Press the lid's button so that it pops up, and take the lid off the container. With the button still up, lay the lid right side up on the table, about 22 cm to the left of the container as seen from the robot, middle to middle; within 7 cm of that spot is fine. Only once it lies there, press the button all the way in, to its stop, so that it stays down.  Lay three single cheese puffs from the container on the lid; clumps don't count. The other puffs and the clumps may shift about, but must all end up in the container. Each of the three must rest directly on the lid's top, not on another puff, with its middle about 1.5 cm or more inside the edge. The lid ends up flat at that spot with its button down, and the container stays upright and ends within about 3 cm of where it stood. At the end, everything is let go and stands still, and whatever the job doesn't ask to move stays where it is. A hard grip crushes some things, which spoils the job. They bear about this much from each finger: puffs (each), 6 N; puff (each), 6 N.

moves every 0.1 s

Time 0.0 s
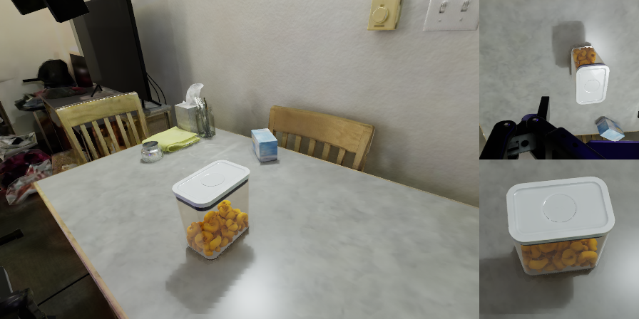C528 R467503309511595528426489567088e351453239

R502510508498500501460
R505519517496499503460
R508529526493499504460
R511534533492499504460
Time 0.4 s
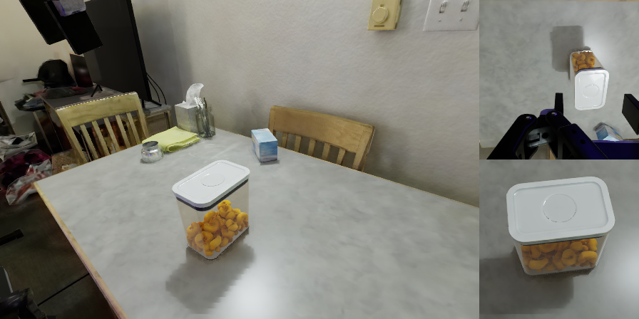C528 R467509312508597524425490566058e355450241

R513535535491500504460
R514536534491500505460
R514535534491500505460
R515532534491500505468
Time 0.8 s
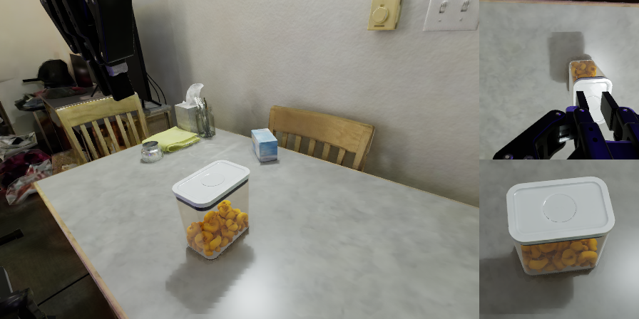C528 R469521322503599516425492565016e364445249

R516530535491500505479
R516530536491500505489
R516530537491500505500
R517531538491500505500
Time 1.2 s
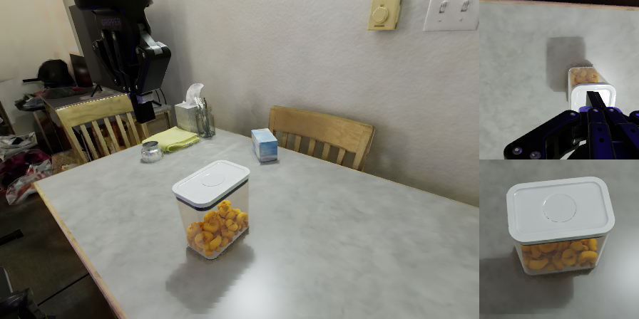C528 R472531330498600506424495565000e375441260

R517531538492500505500
R517531538492501505500
R517532538492501505500
R517532539491501505500
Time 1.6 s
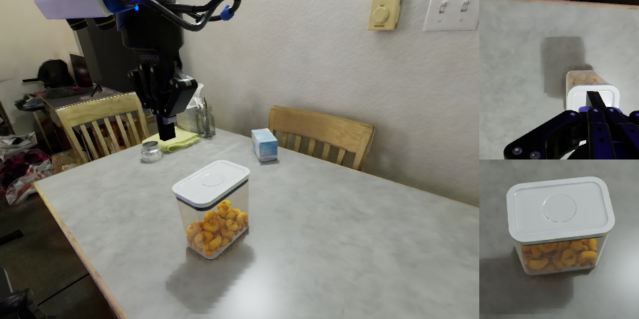C528 R475542339493600498423496564000e386441273

R517532539491500505500
R517533540491500505500
R516533539491500505500
R515532538491501505500
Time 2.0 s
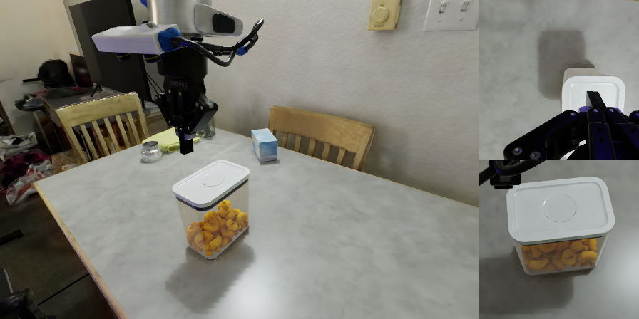C528 R479553349490599489422499563000e396444287

R514531536492501505500
R512527532493501505500
R511523528494501505500
R509518524495502504500
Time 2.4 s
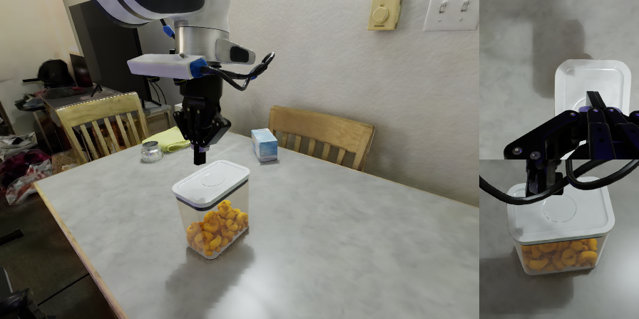C528 R482563357487598483422500562000e405449299

R507512520496502503500
R505508517497502503500
R503505514498502502500
R502504512499502502500
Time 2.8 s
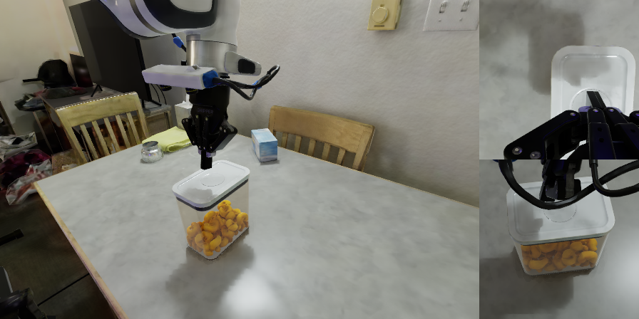C528 R483567361486597481421501562000e408452304

R501503511
R501503511
R501503511
R501503511
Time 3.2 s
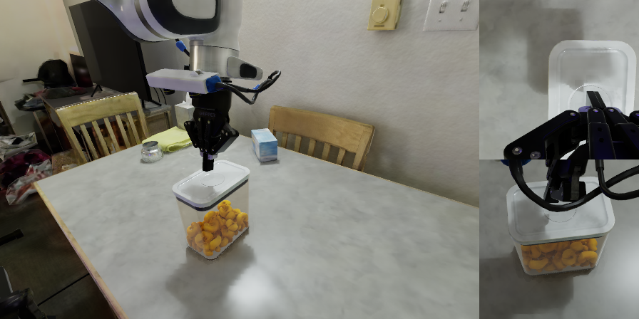C528 R484569363485597480421500562000e409454306

R501502509
R501500508
R501498507
R500497507
